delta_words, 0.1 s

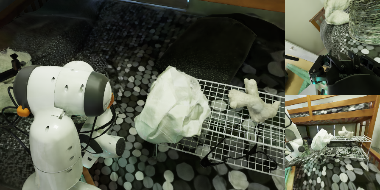R -350 1018 621, -79 51 34, 59 49 64, 71. Camera 1144, 0 74 67, 100 0 0

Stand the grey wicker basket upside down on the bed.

R left 6 up 11 away 13 tipaway 3 tipleft 1 close 1
